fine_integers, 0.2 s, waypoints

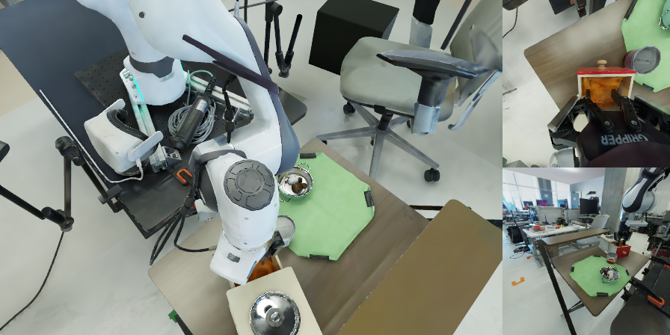R 575 -145 95, -2 1 -100, 34 94 0, 54. Camera 760 -299 810, -43 37 -82, 65 76 0
57513,-14504,9508,-5397,-30693,-88,5369

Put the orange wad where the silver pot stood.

57642,-14518,8443,-5441,-30961,-1,5432
